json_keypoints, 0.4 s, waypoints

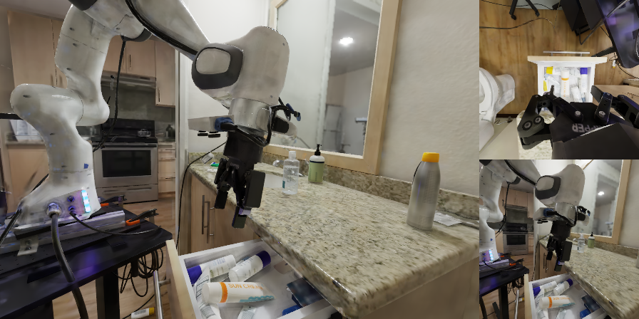R 577 76 65, -11 -19 -98, -88 48 1, 88. Camera 812 -218 229, -58 81 -14, 81 59 4
{"arm": {"points": [590.5, 98.7, 181.7, 624.8, 50.2, 64.3, 530.2, 101.6, 64.9]}}

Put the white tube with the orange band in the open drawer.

{"arm": {"points": [592.1, 98.4, 179.5, 626.2, 49.8, 62.2, 531.7, 101.3, 62.7]}}
